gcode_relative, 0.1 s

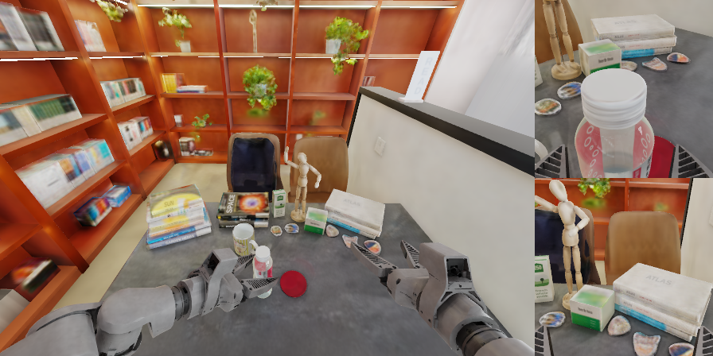R 212 -263 228, 92 0 -38, 1 -100 2, 119. L 215 34 122, 58 -65 -50, -74 -67 1, 85. Base. Camera -113 25 649, 84 -1 -55, 0 -100 0

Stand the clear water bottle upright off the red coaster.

T2 G91 G1 X2.0 Y-1.6 Z-0.5 A-0.1 B-0.1 C0.0 S86.0
